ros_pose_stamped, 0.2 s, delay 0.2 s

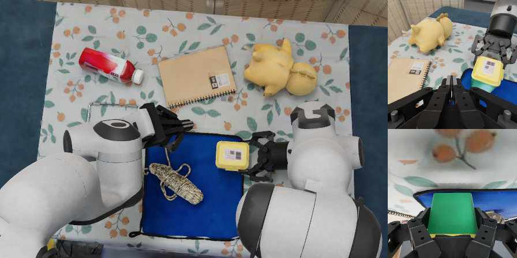R 409 -182 39, -3 79 -61, -100 -4 0, 64. L 452 -20 154, 38 -72 -58, -89 -46 -1, 1. Camera 158 -77 1356, 23 3 -97, 13 -99 0
right_pose: {position: {x: 0.4086, y: -0.1821, z: 0.0392}, orientation: {x: -0.646, y: 0.622, z: 0.319, w: 0.306}}
right_gripper: {position: 0.0645}
left_pose: {position: {x: 0.4521, y: -0.0202, z: 0.1541}, orientation: {x: 0.759, y: -0.464, z: 0.392, w: 0.236}}
left_gripper: {position: 0.0012}

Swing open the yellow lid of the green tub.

right_pose: {position: {x: 0.4170, y: -0.1844, z: 0.0703}, orientation: {x: -0.626, y: 0.645, z: 0.305, w: 0.314}}
right_gripper: {position: 0.0244}
left_pose: {position: {x: 0.4524, y: -0.0203, z: 0.1548}, orientation: {x: 0.758, y: -0.464, z: 0.392, w: 0.236}}
left_gripper: {position: 0.0004}
